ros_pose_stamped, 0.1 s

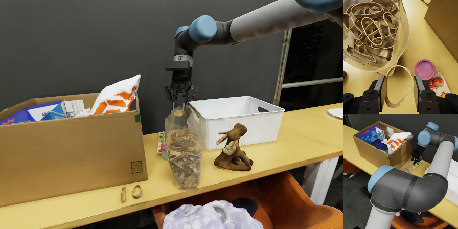R 759 86 221, -23 29 -93, 82 58 -2, 30. Camera 248 447 420, 79 -50 -34, -55 -84 -4
pose: {position: {x: 0.7591, y: 0.0860, z: 0.2215}, orientation: {x: -0.454, y: -0.870, z: -0.078, w: 0.175}}
gripper: {position: 0.0297}

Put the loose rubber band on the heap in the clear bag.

pose: {position: {x: 0.7113, y: 0.1135, z: 0.2632}, orientation: {x: -0.454, y: -0.871, z: -0.079, w: 0.173}}
gripper: {position: 0.0000}
